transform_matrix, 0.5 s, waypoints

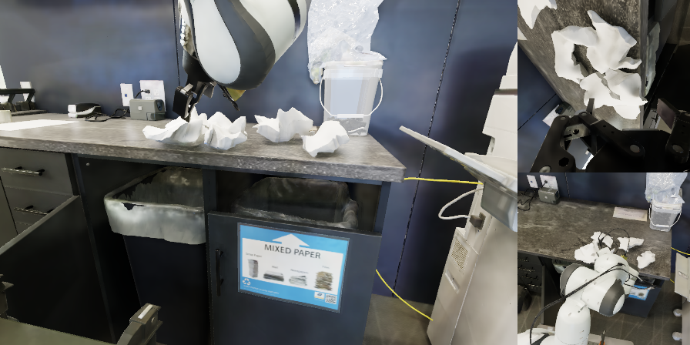R 590 28 111, 59 44 -67, -80 23 -55, 88. Camera 35 -250 151, 93 21 -31, 23 -97 2
matrix: 0.088 -0.800 0.593 0.590 -0.867 0.233 0.442 0.028 -0.491 -0.553 -0.673 0.111; gripper: 0.088

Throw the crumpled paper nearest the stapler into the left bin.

matrix: 0.082 -0.800 0.594 0.625 -0.871 0.232 0.433 0.062 -0.484 -0.553 -0.678 0.062
